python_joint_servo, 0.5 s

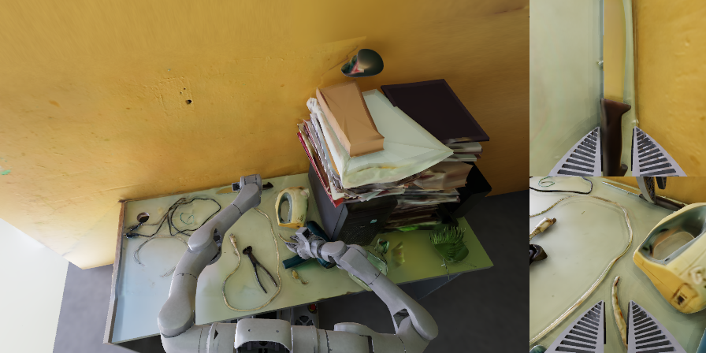R joints -62 -63 -21 -133 60 -58 3, 477 -97 37, 45 50 -74, 75 -66 2, 28. L joints 4 7 69 -50 -160 -46 50, 770 77 34, 52 0 -86, 85 15 51, 38. Camera -102 -7 1374, 57 2 -82, 4 -100 0
right.servo_j([-1.081, -1.103, -0.360, -2.316, 1.046, -1.009, 0.045])
right.gripper.move(0.028)
left.servo_j([0.077, 0.127, 1.210, -0.876, -2.799, -0.795, 0.872])
left.gripper.move(0.038)

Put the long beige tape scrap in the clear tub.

right.servo_j([-1.066, -1.079, -0.402, -2.290, 1.007, -0.994, 0.050])
right.gripper.move(0.029)
left.gripper.move(0.040)
